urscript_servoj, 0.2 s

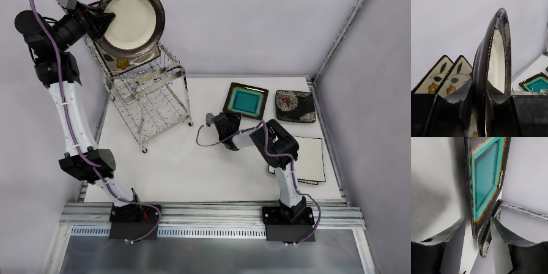R joints 39 123 62 26 43 -62, 456 -124 54, 89 -17 -41, 40 -10 91, 34. L joints 19 99 126 -2 59 -8, 439 302 589, 74 -65 18, -61 -76 -24, 14. Camera -171 15 969, 49 1 -87, 2 -100 -1
servoj([0.6747, 2.1438, 1.0784, 0.4493, 0.7542, -1.0897]) # right
rq_move(159) # right
servoj([0.3308, 1.7325, 2.2078, -0.0375, 1.0299, -0.1342]) # left
rq_move(215) # left

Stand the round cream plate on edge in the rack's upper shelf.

servoj([0.6572, 2.1670, 1.0640, 0.4398, 0.8005, -1.0788]) # right
rq_move(158) # right
servoj([0.3413, 1.7410, 2.2178, -0.0834, 1.0245, -0.1270]) # left
rq_move(255) # left
